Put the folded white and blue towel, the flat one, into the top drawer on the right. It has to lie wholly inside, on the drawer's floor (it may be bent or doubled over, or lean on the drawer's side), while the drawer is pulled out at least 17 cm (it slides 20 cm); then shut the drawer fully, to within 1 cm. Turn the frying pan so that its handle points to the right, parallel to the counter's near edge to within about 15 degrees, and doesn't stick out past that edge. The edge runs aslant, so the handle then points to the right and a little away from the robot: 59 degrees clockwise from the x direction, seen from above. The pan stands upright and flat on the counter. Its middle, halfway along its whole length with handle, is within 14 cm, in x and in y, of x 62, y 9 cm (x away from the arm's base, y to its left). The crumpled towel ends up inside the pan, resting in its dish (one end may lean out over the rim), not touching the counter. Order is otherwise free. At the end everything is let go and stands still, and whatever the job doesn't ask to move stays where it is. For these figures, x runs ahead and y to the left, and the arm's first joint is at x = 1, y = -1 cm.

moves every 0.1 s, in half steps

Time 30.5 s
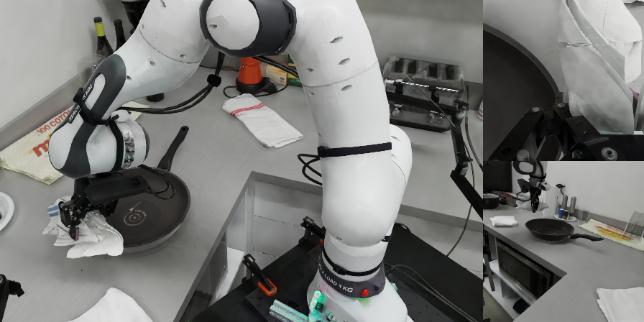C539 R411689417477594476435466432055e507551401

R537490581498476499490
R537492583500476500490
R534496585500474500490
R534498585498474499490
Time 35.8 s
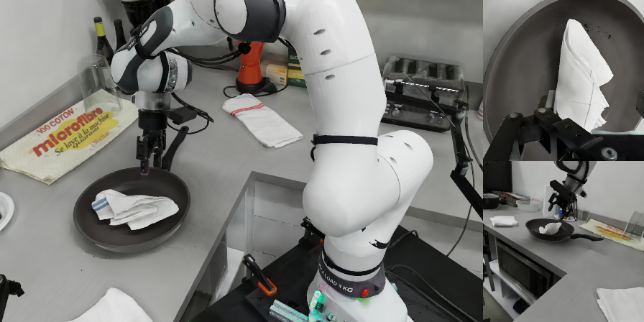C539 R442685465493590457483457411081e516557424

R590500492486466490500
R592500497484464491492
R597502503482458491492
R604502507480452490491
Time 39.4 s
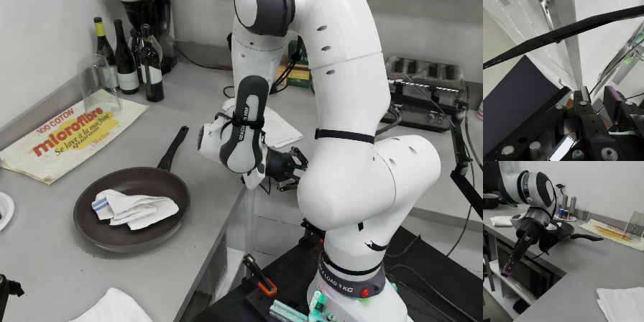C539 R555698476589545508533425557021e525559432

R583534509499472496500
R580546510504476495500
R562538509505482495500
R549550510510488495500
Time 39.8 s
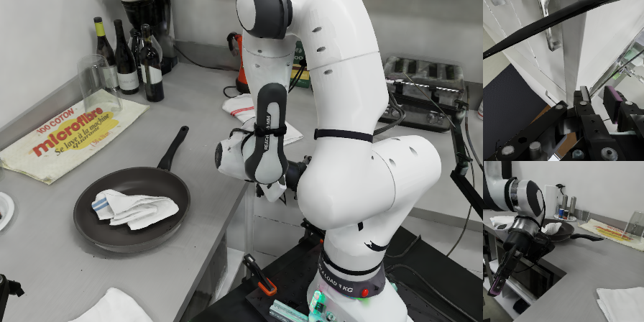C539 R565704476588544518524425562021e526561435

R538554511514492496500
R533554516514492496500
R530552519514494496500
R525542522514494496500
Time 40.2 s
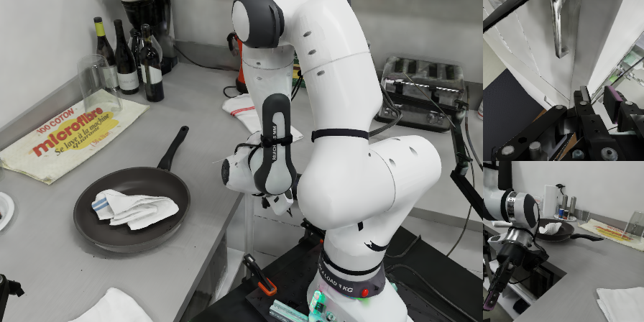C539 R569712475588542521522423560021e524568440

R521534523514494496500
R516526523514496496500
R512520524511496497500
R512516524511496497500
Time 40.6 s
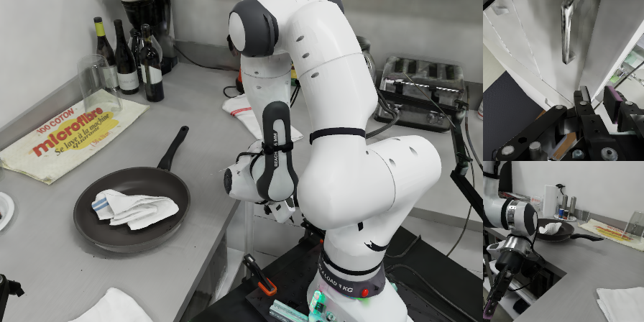C539 R570717475589540522521422559021e522573443

R512514524511494497500
R512512524511494497500
R512512522511496497500
R510506522511496497500
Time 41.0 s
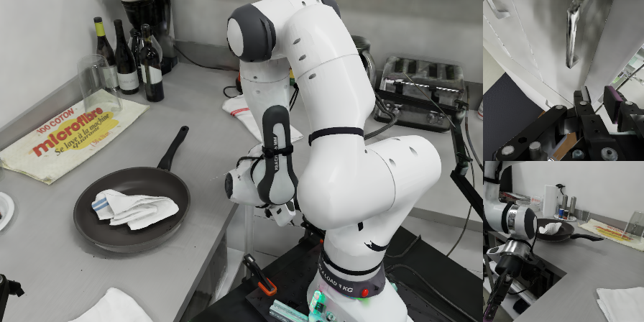C539 R571720475589540522521421557021e521576444

R508500523511496497500
R508496523509494496500
R508492523509494496500
R509490521509494496500
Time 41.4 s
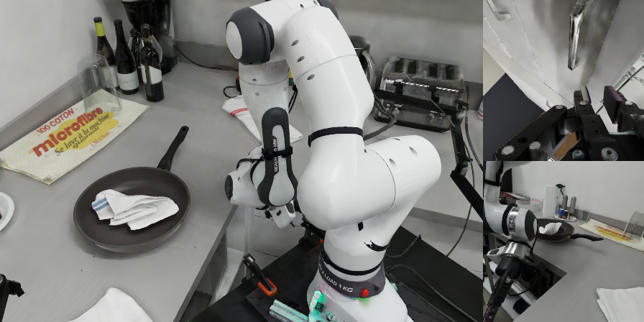C539 R571721476589539523521420557021e521577445

R509488521509494498500
R506490516507496498500
R504494509
R501496504
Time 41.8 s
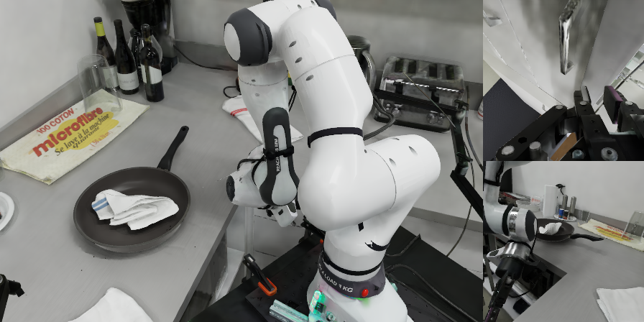C539 R572720478589538526519418554021e520578445

hold
hold
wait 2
R508524500503502497500
R516550502505502495500
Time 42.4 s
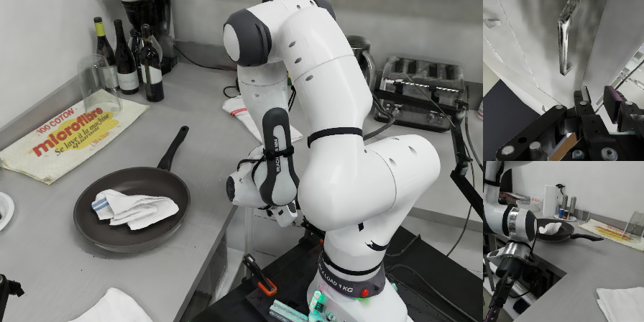C539 R572721478589537526519418553021e519579445

R524576505510504493500
R527590506513504491500
R523578507511502491500
R520566516522500488500
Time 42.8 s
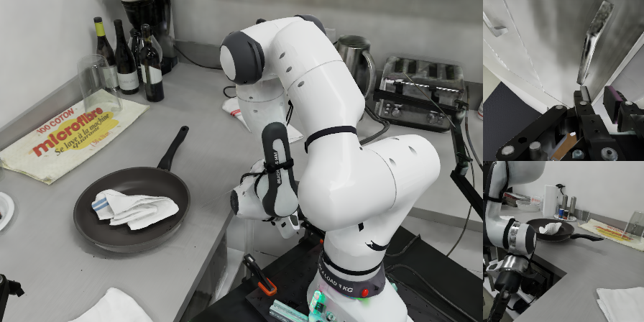C539 R576731478590534526518414548021e517590449

R518550526531498486500
R510532524527496487500
R507522527531494486500
R506514529537494486500
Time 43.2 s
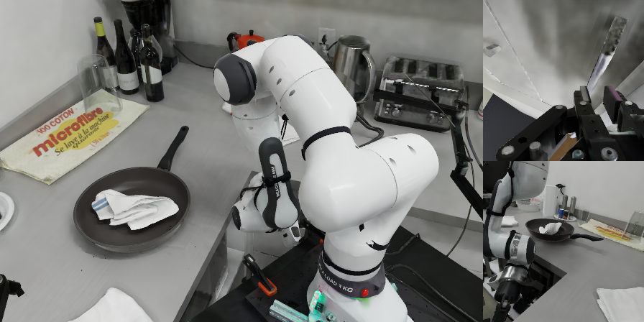C539 R578736481592525531513407536021e513601450

R505508526530494488500
R506506524526494489500
R506504523524496490500
R508502523521496491500
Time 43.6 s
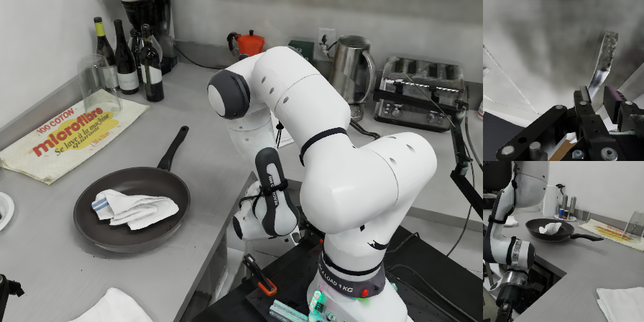C539 R579737485591517537509403523021e510608449

R505502518517496492500
R506502516517496492500
R506500516517496492500
R504500514515496492500
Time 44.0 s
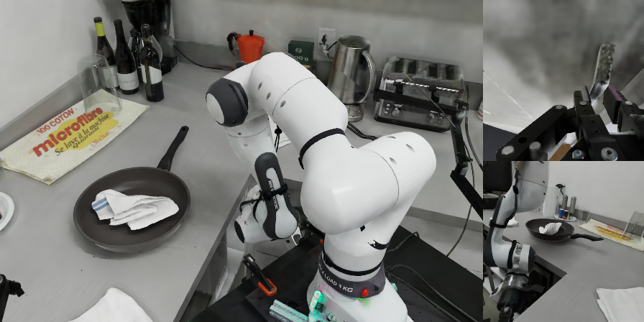C539 R580738487591512539506401515021e509611448

R504500509510496495500
R502500507505498495500
R501498502504500495478
R500496500503500497478
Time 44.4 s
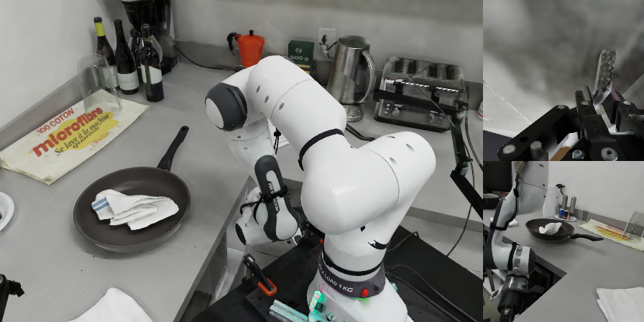C539 R580738489591510541505401513016e508613448

R501496498503500497481
R501496498503500497487
R501496498503500497487
R501496498501500496487
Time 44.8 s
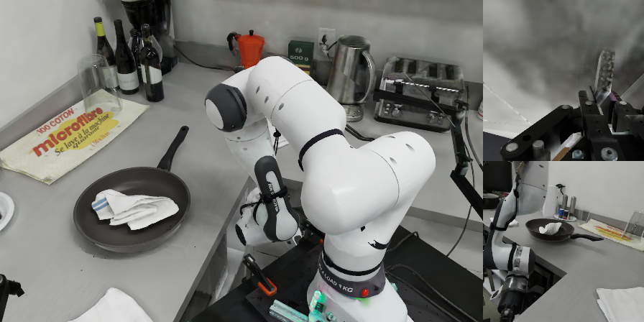C539 R580738489591509541505401512013e508614448

R501496498
R501498498
R501498498
hold
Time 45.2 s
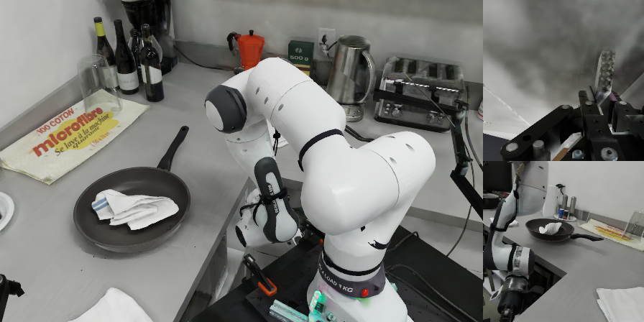C539 R580738489591508542504401511013e508614448

hold
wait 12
R499498489489504503490
R495498482479506507490
R492500469466508511490
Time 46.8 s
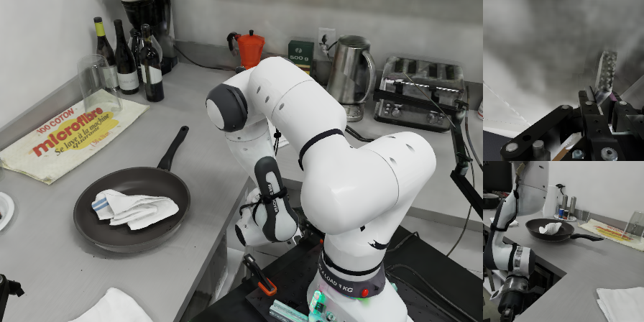C539 R580738489591509540503401516013e509613449

R487500457454512516490
R484500448446512522490
R482500441441514523490
R481500436439512524490
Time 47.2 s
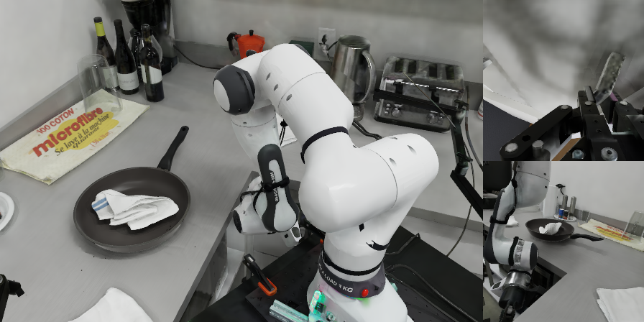C539 R579738485592522531510408537014e514605451

R479500434440512522490
R477500429440510522490
R476500424442508521490
R469500410449506519490
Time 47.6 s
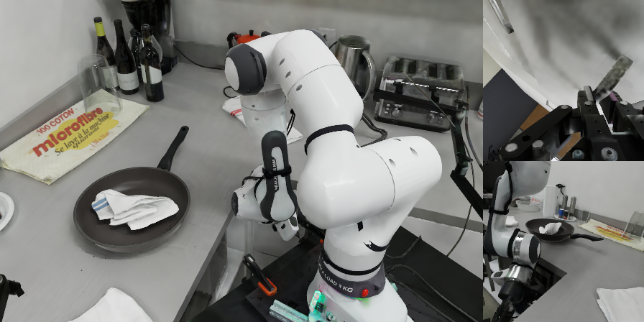C539 R577738478592535518518422560014e520597452

R465500396458504517490
R465500396468504516490
R466500399475502514490
R472502417482502512490
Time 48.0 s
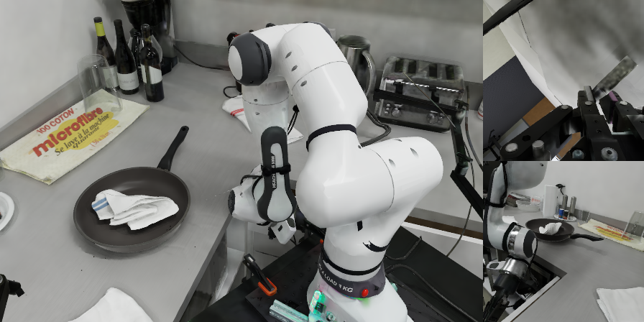C539 R573738468590541513521431570013e522592452

R478502431487504509490
R485502452490504507514
R490502464492504506510
R491502473495506505510
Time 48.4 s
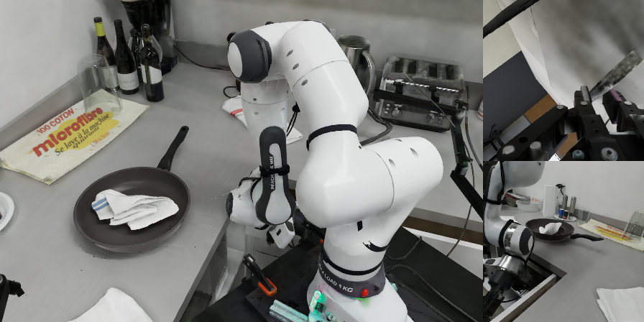C539 R572738462590542510523435572022e521591451

R490504483496502505500
R490504491498500506500
R490504493500500506500
R490506493500500506500
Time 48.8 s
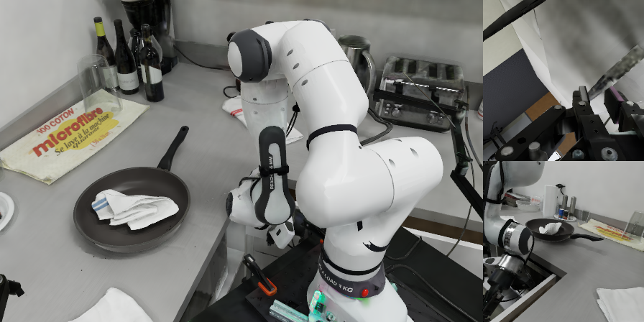C539 R572737462590542509523435572023e521590451

R490506493500500506500
R491508493500500506500
R493508494
R495508496
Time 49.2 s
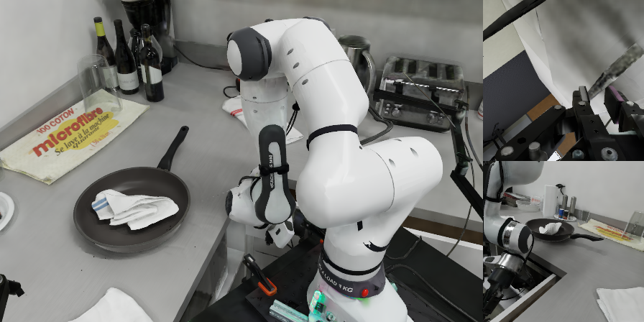C539 R571737461589544509524436573023e521589450

R477494493
R460478493501500504500
R445460503497494512509
R437442515495488517509
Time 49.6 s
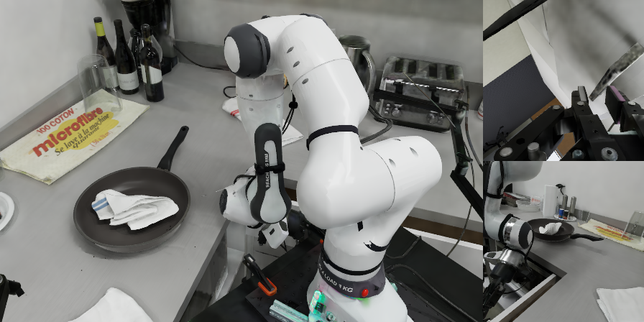C539 R565736459587549510527438574029e520585448

R443430534490482526524
R450422544488476534517
R457424556488474540520
R467430557488474540511
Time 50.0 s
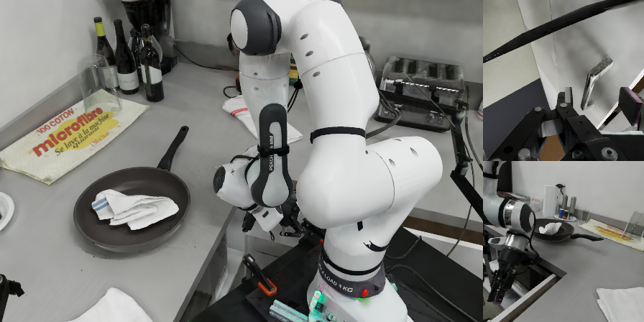C539 R553729464574565515530448580053e524572443

R484442548492482529500
R491454545493484523515
R492466543495486519515
R492476543495486517512
